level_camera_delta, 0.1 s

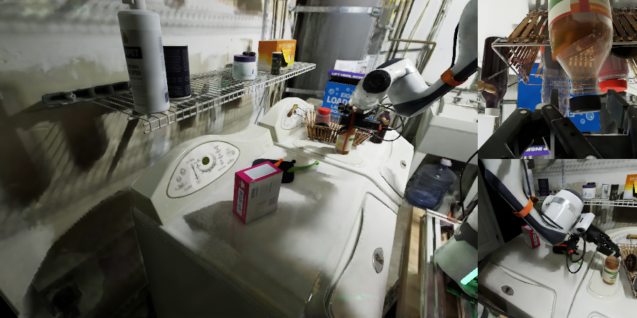R 500 317 950, 29 57 77, -93 -1 36, 50. Camera 499, 3 51 86, 100 -6 0

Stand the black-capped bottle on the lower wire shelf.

R500500500500500500495
